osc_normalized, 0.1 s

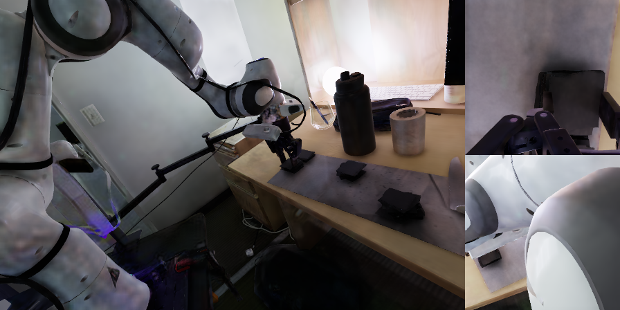R 545 296 34, -3 -1 -100, -48 88 1, 44. Camera 387 -373 457, -1 91 -42, 91 -17 -38

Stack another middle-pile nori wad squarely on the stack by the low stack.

[0.000, 0.000, 0.000, -0.006, 0.002, 0.001, 0.92]
